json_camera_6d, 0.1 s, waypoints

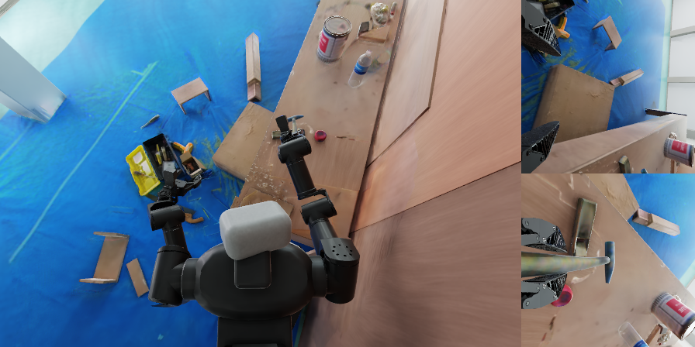R 180 -213 1299, 25 -37 89, 90 -25 -35, 29. L -350 -10 1245, 23 -53 81, 96 24 -12, 92. Camera 1294, 0 -37 -93
{"right": {"position": [0.180, -0.213, 1.299], "rotation": [-0.357, -0.893, -0.274, 0.901, -0.252, -0.352], "gripper": 0.029}, "left": {"position": [-0.350, -0.010, 1.245], "rotation": [0.131, -0.812, -0.568, 0.964, 0.239, -0.120], "gripper": 0.092}}

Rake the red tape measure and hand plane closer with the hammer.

{"right": {"position": [0.183, -0.212, 1.299], "rotation": [-0.362, -0.893, -0.268, 0.896, -0.255, -0.363], "gripper": 0.000}, "left": {"position": [-0.350, -0.010, 1.245], "rotation": [0.131, -0.812, -0.568, 0.964, 0.239, -0.120], "gripper": 0.092}}
